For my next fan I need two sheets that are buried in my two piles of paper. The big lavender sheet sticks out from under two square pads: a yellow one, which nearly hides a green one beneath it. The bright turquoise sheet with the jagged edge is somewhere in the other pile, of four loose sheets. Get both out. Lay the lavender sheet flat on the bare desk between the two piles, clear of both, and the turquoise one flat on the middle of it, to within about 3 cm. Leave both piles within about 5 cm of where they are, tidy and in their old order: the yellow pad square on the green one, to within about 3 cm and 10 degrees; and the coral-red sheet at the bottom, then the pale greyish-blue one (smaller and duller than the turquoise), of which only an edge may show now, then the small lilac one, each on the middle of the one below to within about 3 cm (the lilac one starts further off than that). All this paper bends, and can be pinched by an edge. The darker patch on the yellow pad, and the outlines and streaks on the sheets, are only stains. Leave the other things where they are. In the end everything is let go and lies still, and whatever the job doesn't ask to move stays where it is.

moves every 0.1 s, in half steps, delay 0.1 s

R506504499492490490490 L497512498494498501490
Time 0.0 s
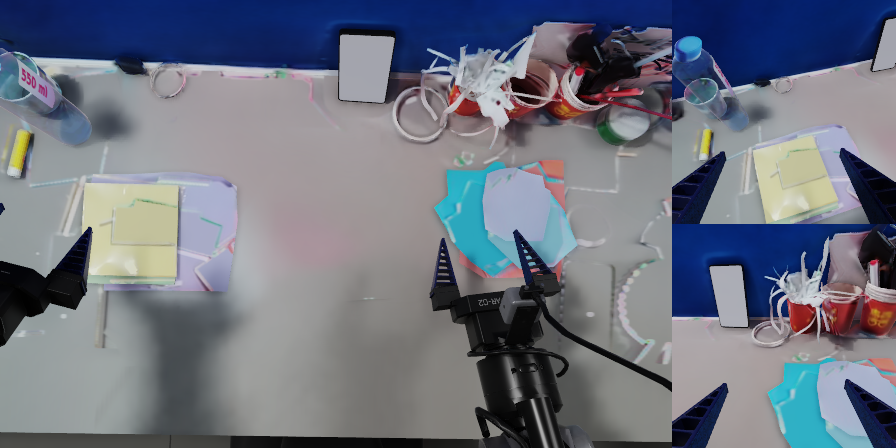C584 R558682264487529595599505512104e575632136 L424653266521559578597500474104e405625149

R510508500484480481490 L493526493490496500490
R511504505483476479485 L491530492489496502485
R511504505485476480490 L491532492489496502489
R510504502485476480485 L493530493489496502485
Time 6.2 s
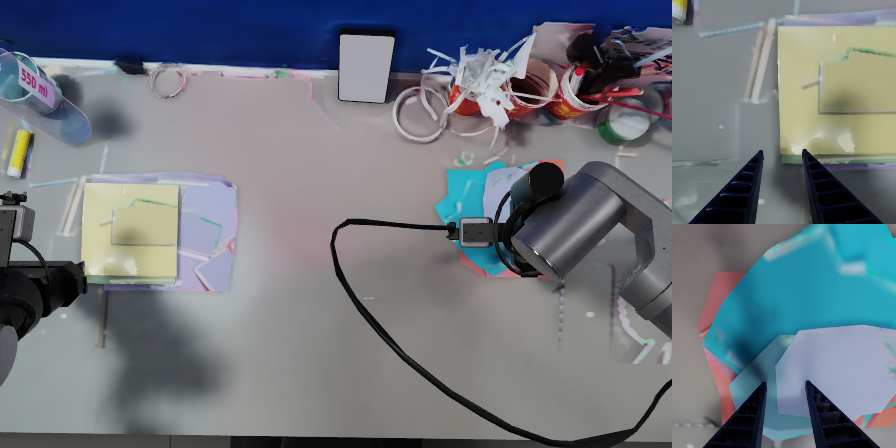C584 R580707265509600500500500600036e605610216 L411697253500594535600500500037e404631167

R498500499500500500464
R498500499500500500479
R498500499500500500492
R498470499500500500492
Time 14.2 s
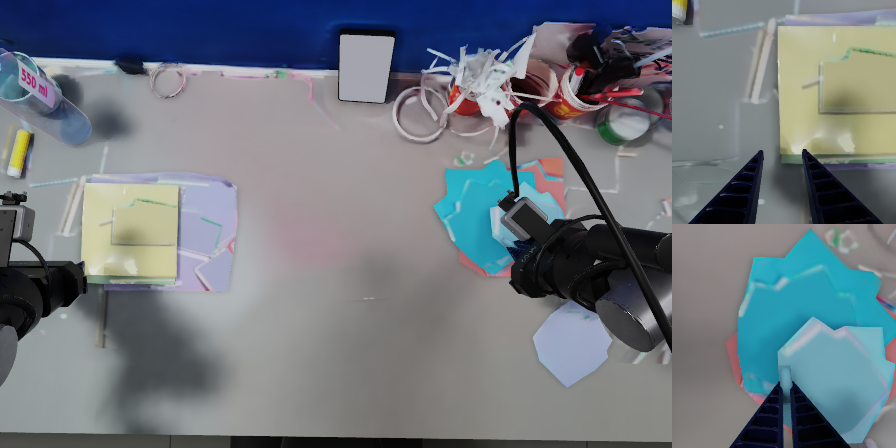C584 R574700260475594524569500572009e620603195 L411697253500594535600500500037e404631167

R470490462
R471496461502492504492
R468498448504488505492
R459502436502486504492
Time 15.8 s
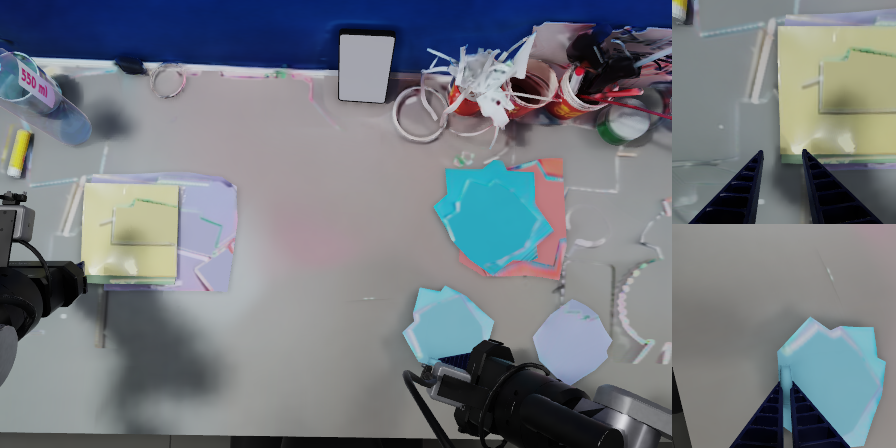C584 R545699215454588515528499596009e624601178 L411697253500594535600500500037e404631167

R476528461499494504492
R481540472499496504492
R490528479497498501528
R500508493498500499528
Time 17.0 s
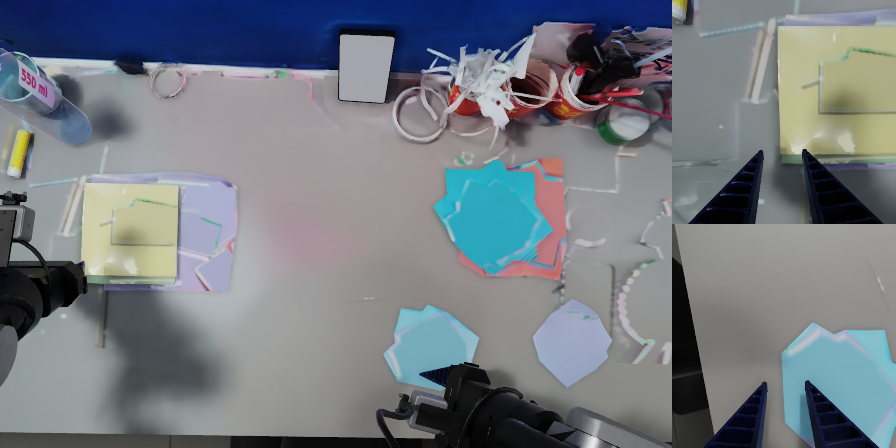C584 R538700208452587511524500597035e621606174 L411697253500594535600500500037e404631167

R489478509
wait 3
L500504500
L500508500
L500512500
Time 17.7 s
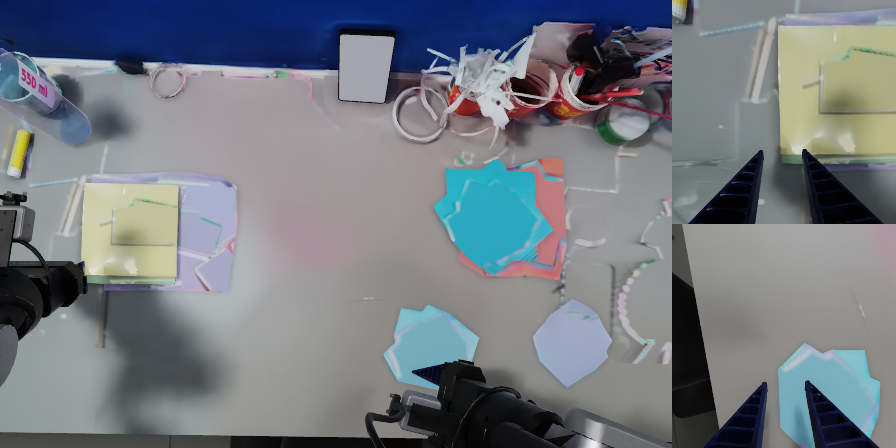C584 R535694210451586512523500597035e622606176 L411697253500594535600500500037e404631167

L500508500
L500508500
L500510500
L502512501
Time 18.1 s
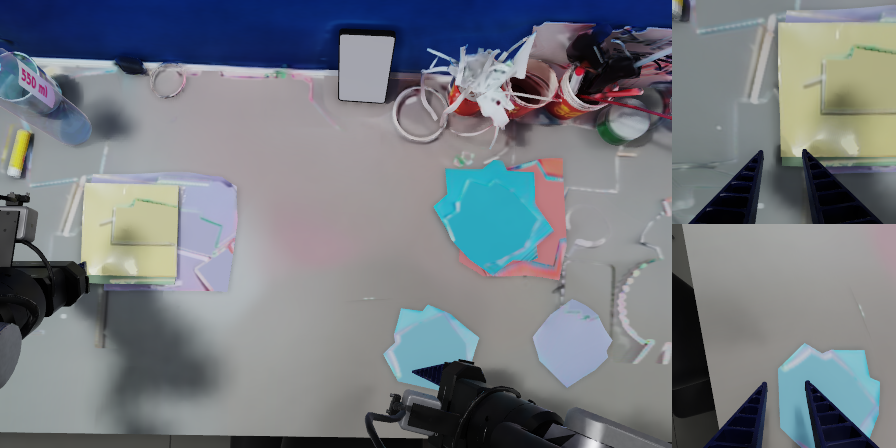C584 R535694210451586512523500597035e622606176 L411699253500594535600500500037e405632167

L500508500
L500508500497502501500
L500508500
L502510501
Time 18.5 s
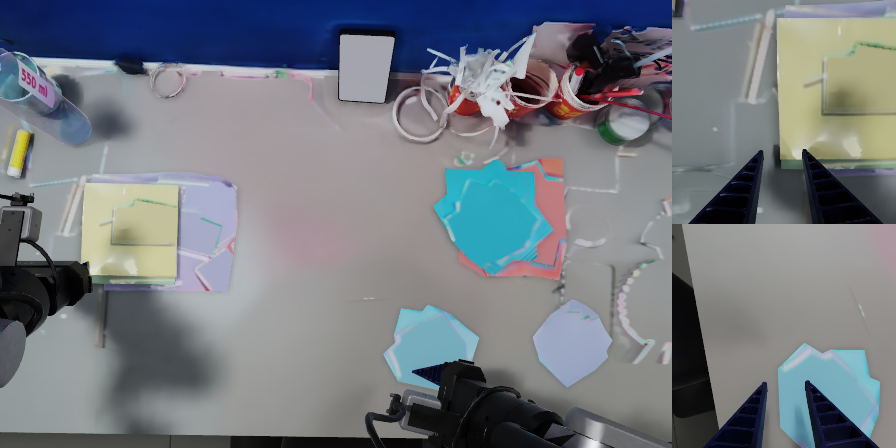C584 R535694210451586512523500597035e622606176 L411701253500594534600500500037e405632168

L500508500
L500508500
L500508500
L500510500
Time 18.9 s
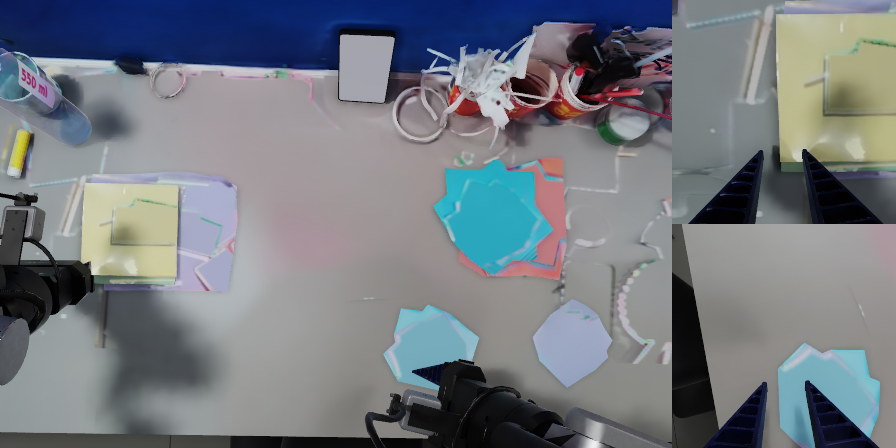C584 R535694210451586512523500597035e622606176 L411703253500594533600500500037e406632168

L500508500
L500508500
L502508501
L502510501
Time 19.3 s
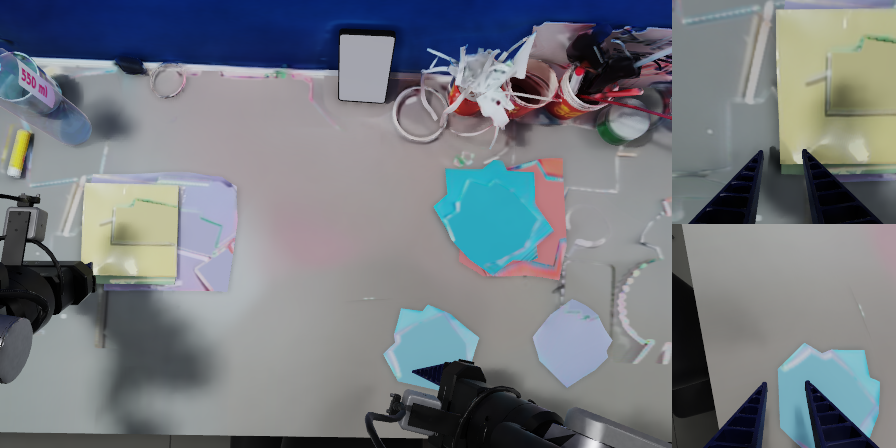C584 R535694210451586512523500597035e622606176 L411704253500594533600500500037e406633168

L500508500
L500508500
L500510500
L500510500
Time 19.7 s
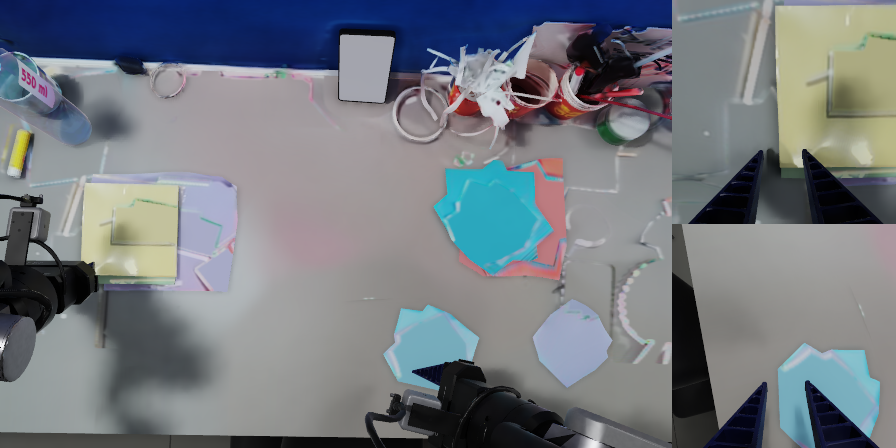C584 R535694210451586512523500597035e622606176 L411706253500594533600500500037e407633168

L500508500
L500510500
L500500500
L500500500
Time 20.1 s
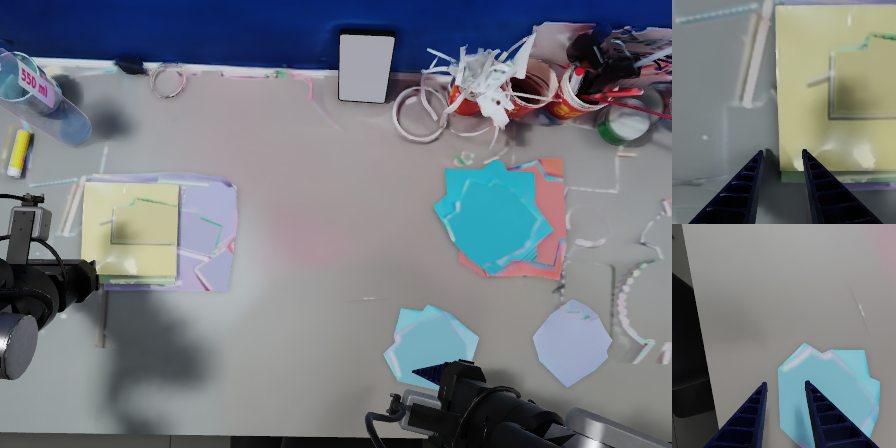C584 R535694210451586512523500597035e622606176 L411707254500594534600500499037e407634168

hold
hold
L499500497500500500464
L499500497500500500464
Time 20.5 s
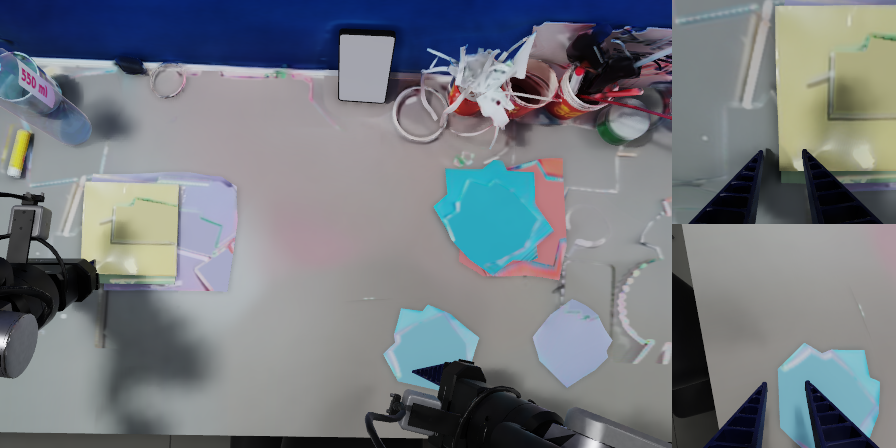C584 R535694210451586512523500597035e622606176 L411707254500594534600500500030e407634169

L498500499500500500478
L498500499500500500491
L498500499502500501491
L500500500502500501491
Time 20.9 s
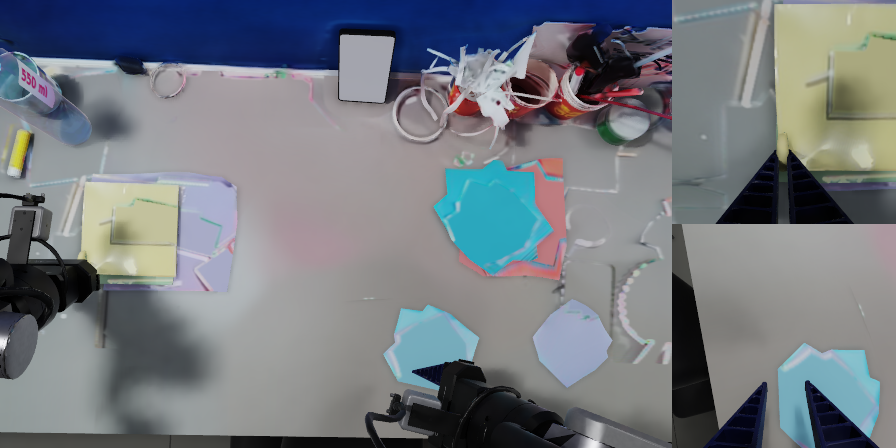C584 R535694210451586512523500597035e622606176 L411707254500594534600500500010e407634168

hold
hold
hold
R496502502499500502500e499504502
R482508512499502504500e493516510
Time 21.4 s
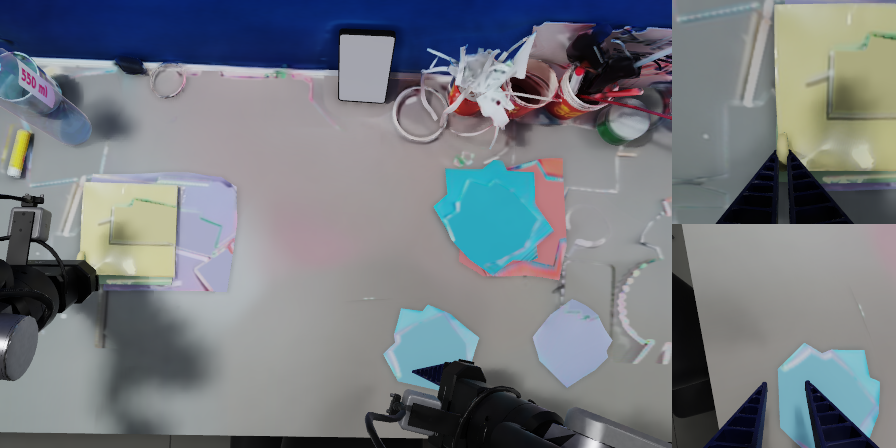C584 R535695210451587512523500597035e621607177 L411707254500594534600500500010e407633168

R462516527500502510500e485532526
R441522537498502513500e473544542
R422524546497500515500e462554559
R404522551496498517500e452556574
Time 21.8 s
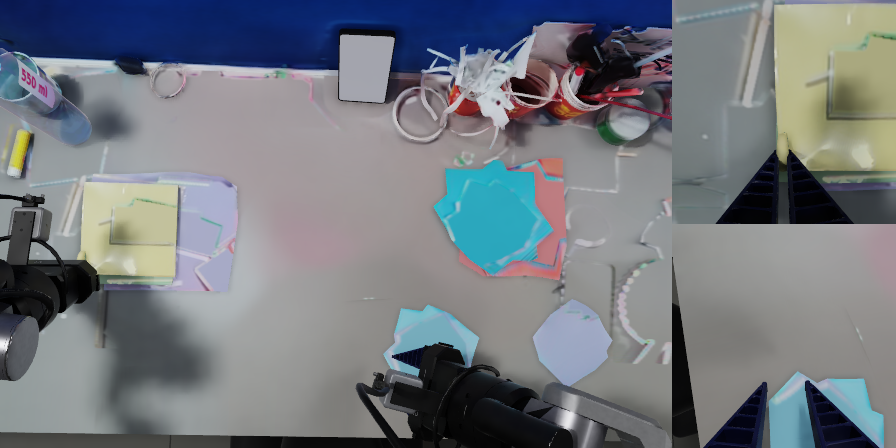C584 R525698216445583511525503597035e617613183 L411707254500594534600500500010e407634168

R392522554496494517500e439552589
R382518555497490515500e426544600
R376514553496488512500e415530609
R375508547499486509500e405516609
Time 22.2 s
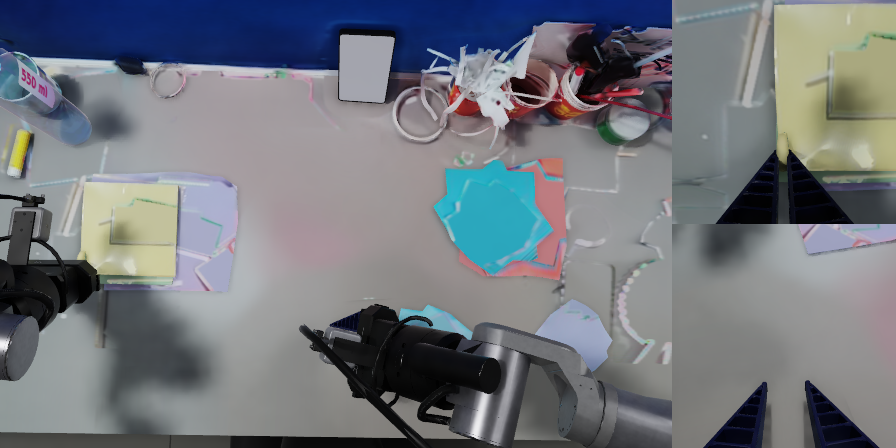C584 R502702227435576506519509598035e603623202 L411707254500594534600500500010e407634168

R382506547502484504500e398500605
R391504541504482501500e394486597
R402502539508482498500e396474586
R416502537511484495500e402468571
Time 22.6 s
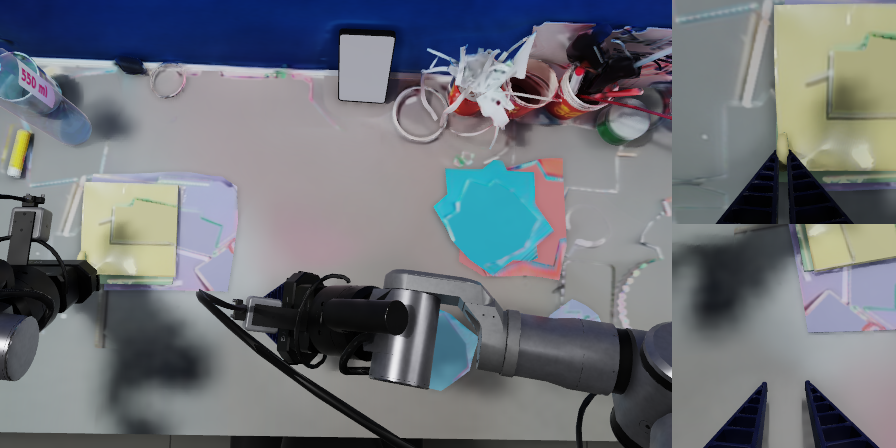C584 R477702236432573499508509599035e583623222 L411707254500594534600500500010e407634168

R432500535510488492500e411466555
R446498528510490492500e427468539
R462498523509492494500e446474526
R479500512507494497500e468484514
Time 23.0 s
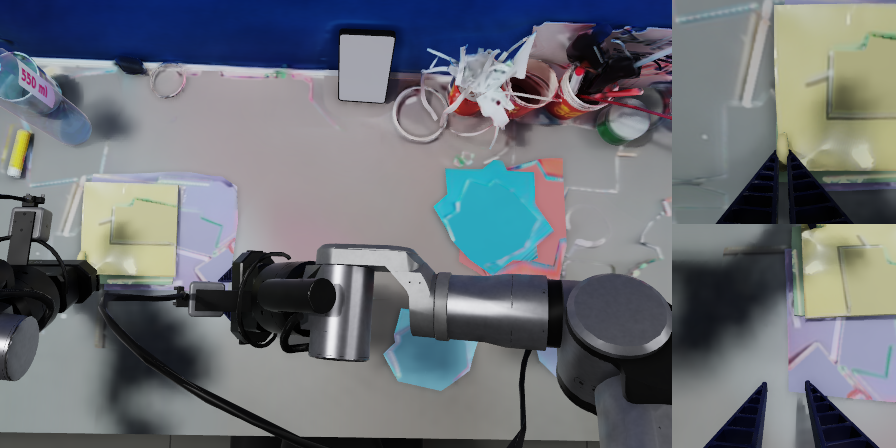C584 R463701242435576498499502600035e566617233 L411707254500594534600500500010e407634168

R494502505e489494505
hold
hold
hold
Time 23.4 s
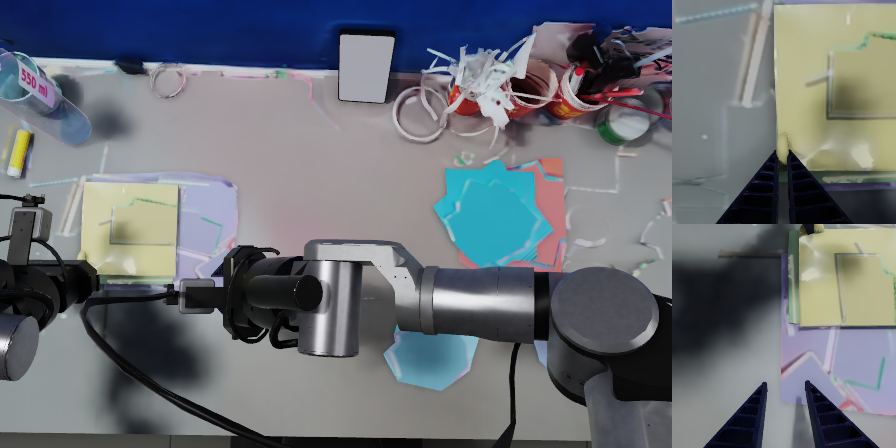C584 R462702243436577499498500600035e563615234 L411707254500594534600500500010e407634168

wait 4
R500506500499502502500
R503512499
R504514498
R503514499498502499500
R503514499
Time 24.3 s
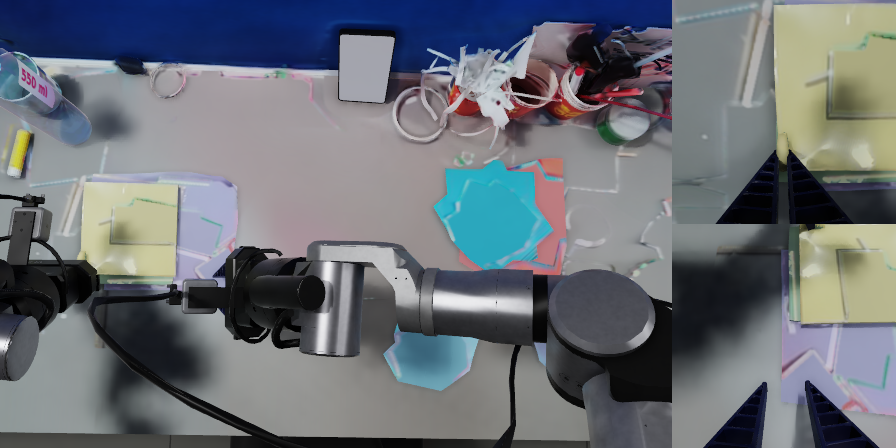C584 R462703243435576499498500600035e563616234 L411707254500594534600500500010e407634168

R504514498
R502514497
R501516498
R501514498
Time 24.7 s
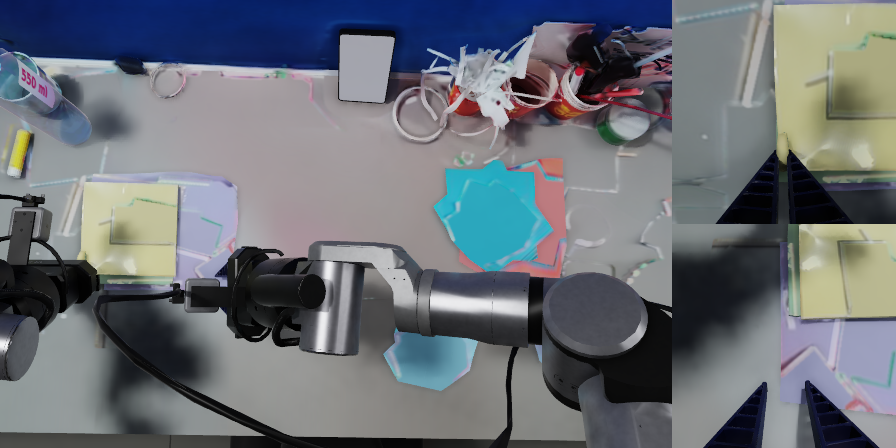C584 R462706243436576499499500600035e562617233 L411707254500594534600500500010e407634168

R501512498
R501510498
R501510498
R501510498
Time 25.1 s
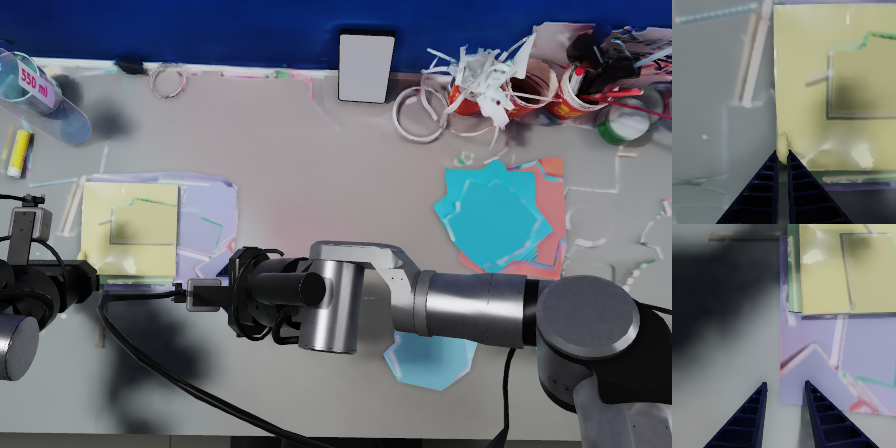C584 R462708244435576499499500600035e561618233 L411707254500594534600500500010e407634168

R502510497
R500500500500500500500
R500500500
hold
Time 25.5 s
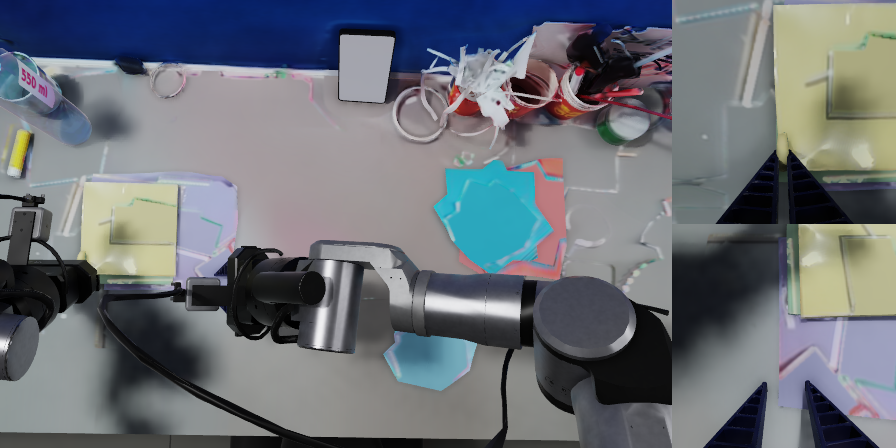C584 R461708244435576499499500600035e561618232 L411707254500594534600500500010e407634168

hold
R501500498500500500465
R501500498500500500465
R501500498500500500479
R503500499500500500492
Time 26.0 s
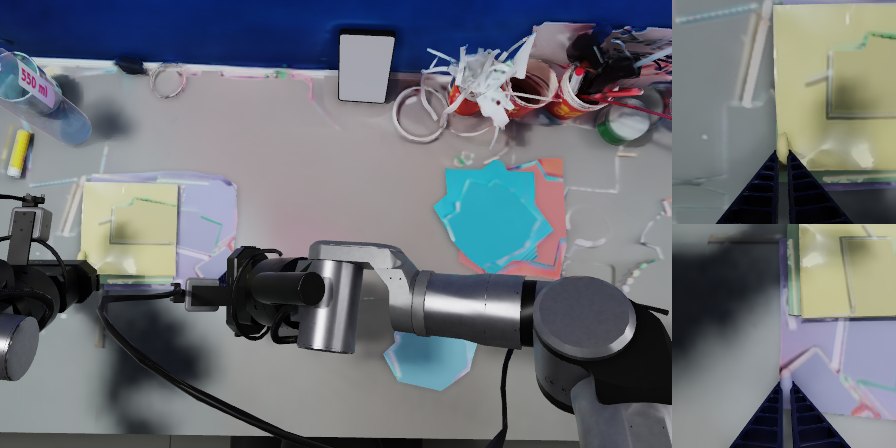C584 R461708244435576500499499600009e561618232 L411707254500594534600500500010e407634168

R503500499500500500492
R500500500500500500492
hold
hold
R530498502499500494492
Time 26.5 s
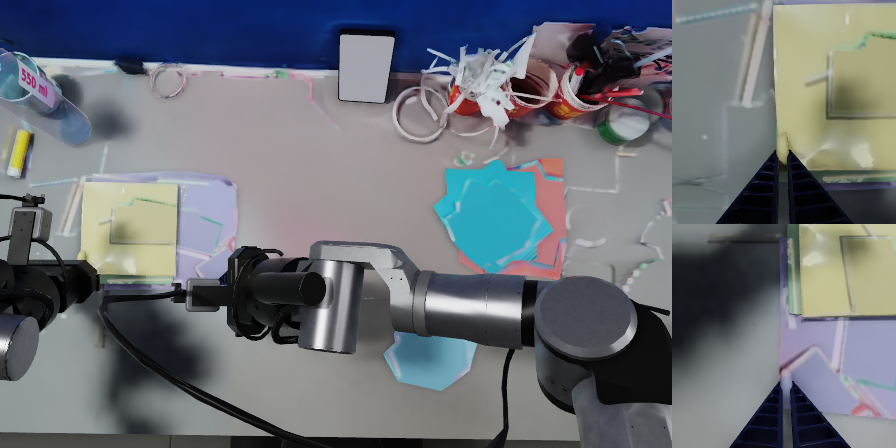C584 R461708244435576500499499600009e562618233 L411707254500594534600500500010e407634168

R561498503499500487492
R553498505500500490492
R550498501500500490492
R565498501501500488492
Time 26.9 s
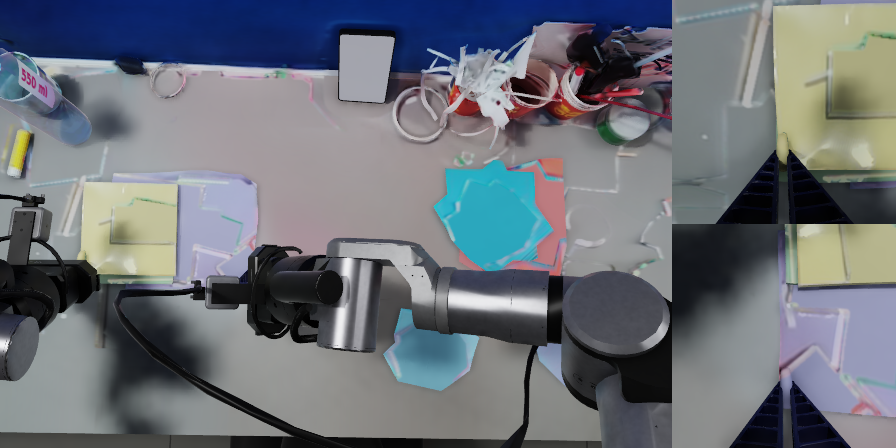C584 R471708244440580499499501600009e567615234 L411707254500594534600500500010e407634168

R573498504501498488492
R571500503501498488492
R573500504501500488492
R574500502501500488492
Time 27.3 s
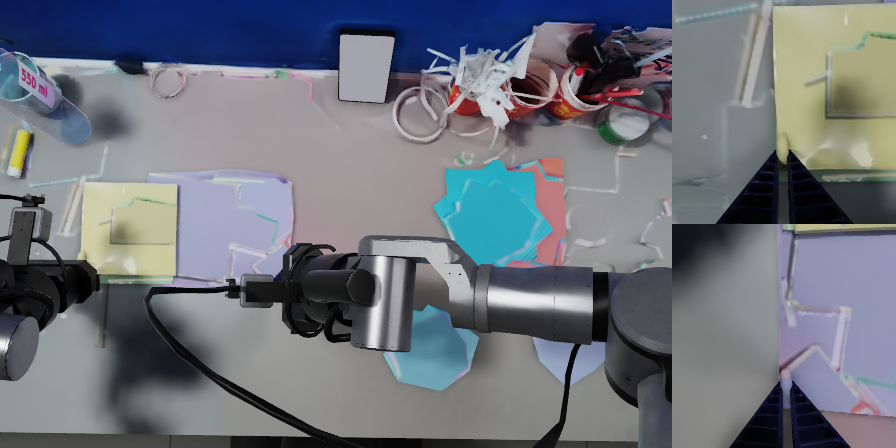C584 R486708245447585499499500600009e576611234 L411707254500594534600500500010e407634168

R574500502499500487492
R572500501499498487492
R573500504501498488492
R573498504501500488492
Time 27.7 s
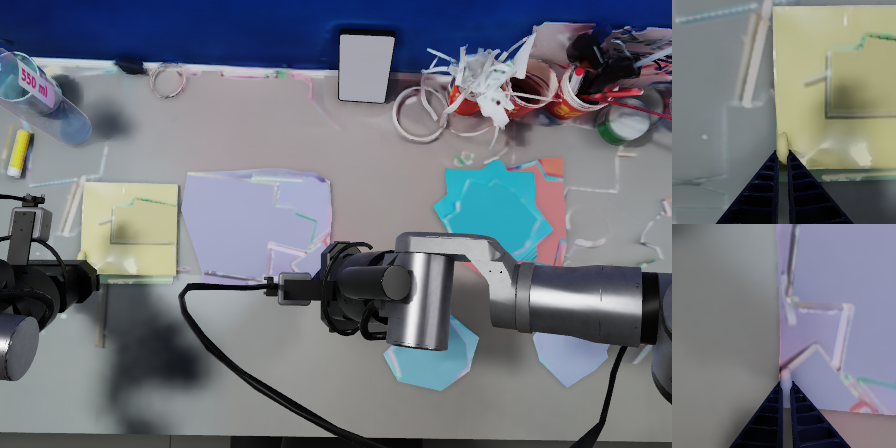C584 R501708245454589499499501600009e584606234 L411707254500594534600500500010e407634168

R572498501501500488492
R570498500501500488492
R571500503499500487492 L500500500500500500527
R573500504499498487492 L500500500500500500527
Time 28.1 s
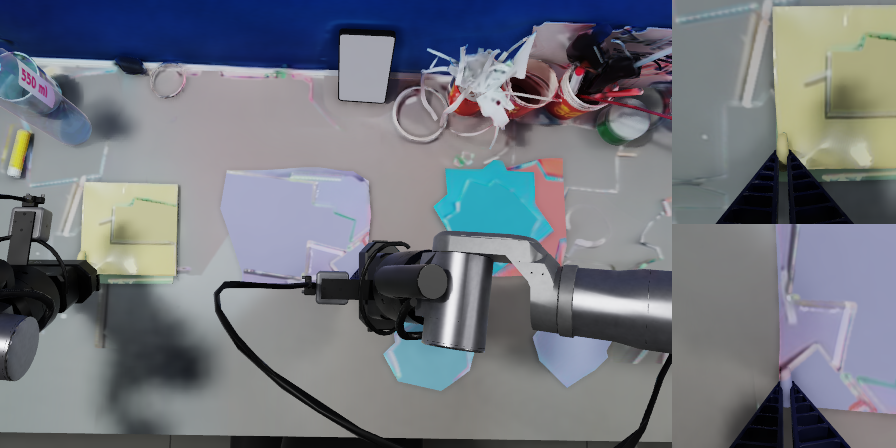C584 R516708246462592499499500600009e591601233 L411707254500594534600500500013e407633168

R544498504500500493492 L500500500500500500520
R512498501501500498528 L490472490
R497498501500498500528 L479446481
R500500500500500500520 L471436482
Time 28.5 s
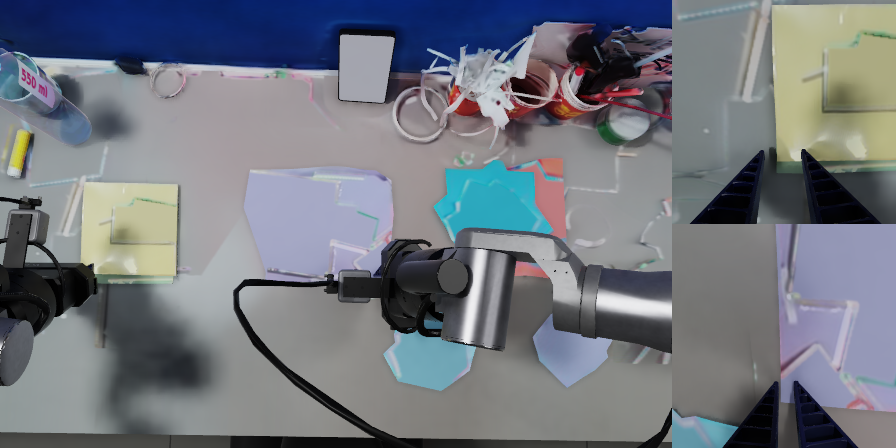C584 R524708246466594499499501600024e594598232 L410703252501594534600500499035e406632167

L480454486
R518456513 L475436480
R536412522 L467410467
R522436525 L471438482
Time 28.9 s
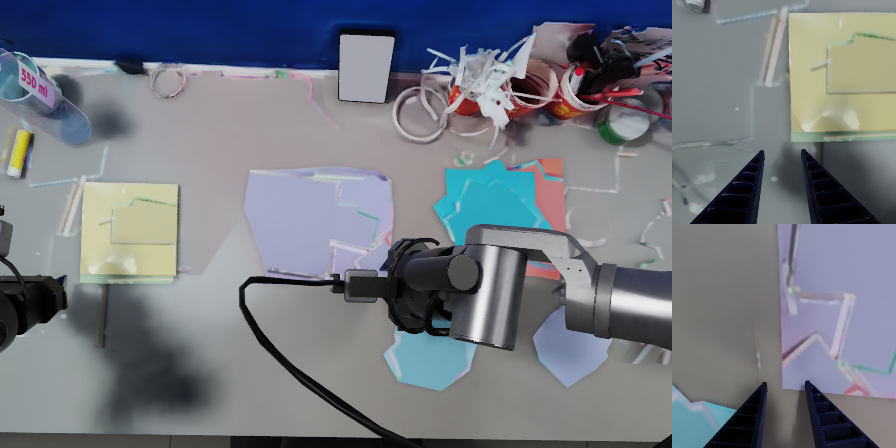C584 R527703247466594498499501600035e596595231 L406690247501594534600499500035e401627163

R500480507 L488480496
R497498498
hold
hold
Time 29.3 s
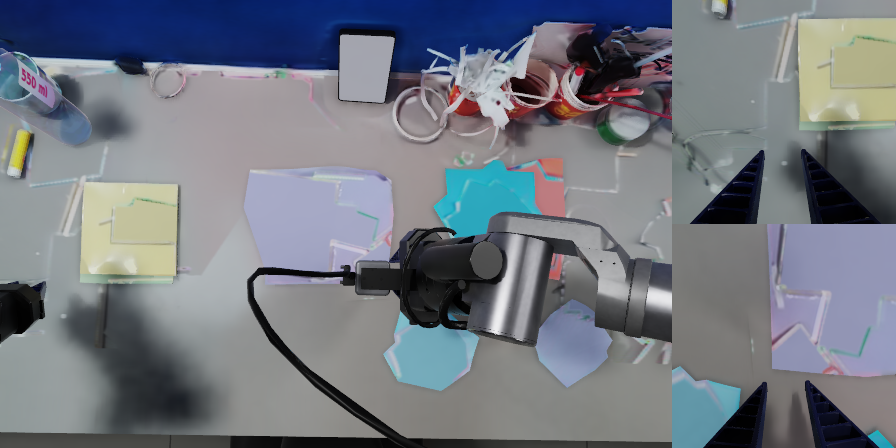C584 R528697249466594499499500600035e599590231 L403685246500594534600500500035e399624161

hold
R501500503500502500500e501502498
R505502511500510500500e502504497
R511504520498524499500e506508495
R518506527499534497500e510512490
R522508535501542498500e512516486
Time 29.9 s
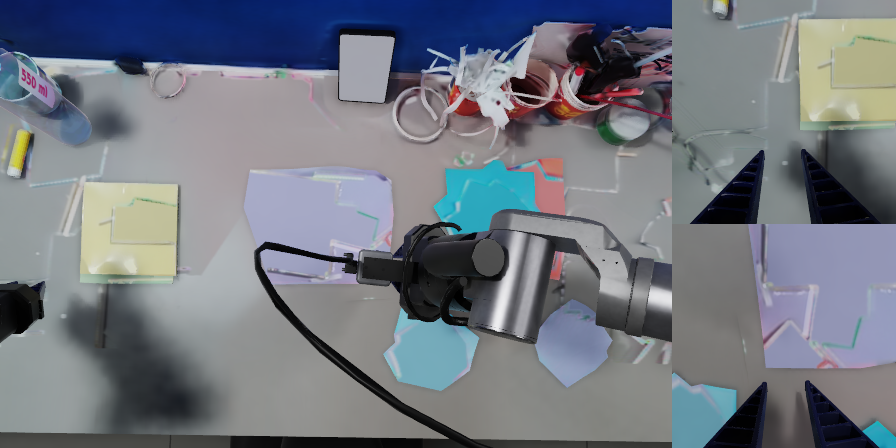C584 R530698252467594503511501599035e600591230 L403685246500594534600500500035e399624161

R529510539500548500500e513516485
R536510542499552497500e514516483
R543508544499556497500e514518483
R544508542500556500500e515518481
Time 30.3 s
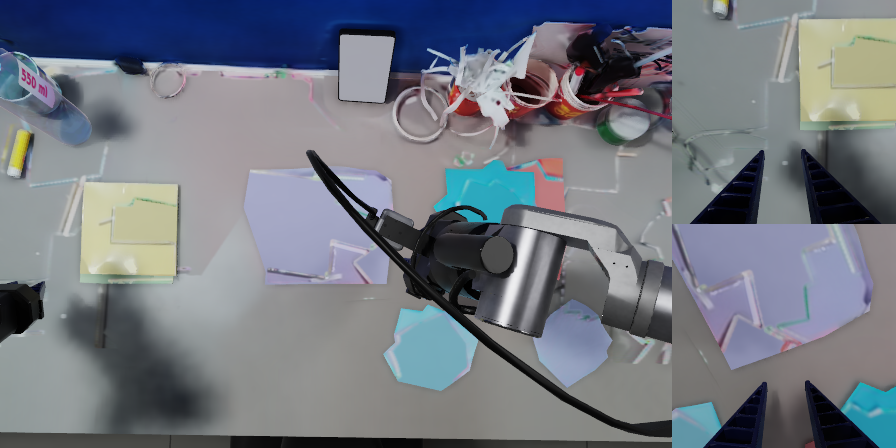C584 R536699260471595514546501589035e602594227 L403685246500594534600500500035e399624161

R546508542502556501500e515516481
R547506537503552499500e513514482
R546506532503546499500e511512484
R538504526502540501500e510510485
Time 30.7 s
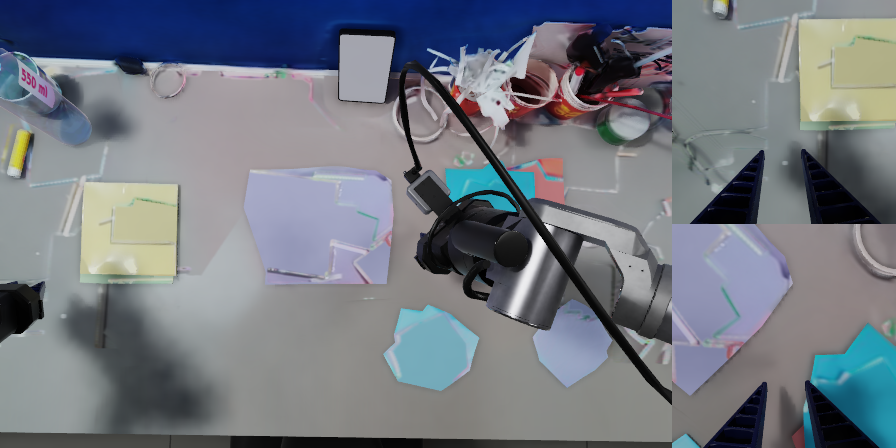C584 R545701268479594525577500563035e605597224 L403685246500594534600500500035e399624161

R531504519502530501500e508508488
R520502514503518499500e506504492
R511502505501506498500e503502495
hold
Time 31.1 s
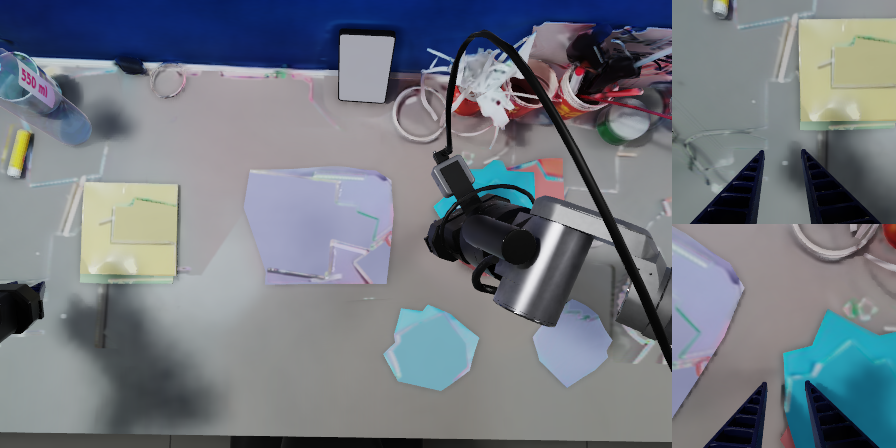C584 R550701272484594530588500548035e606599222 L403685246500594534600500500035e399624161

hold
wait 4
R501510498
R502522497499498502500
R503528495
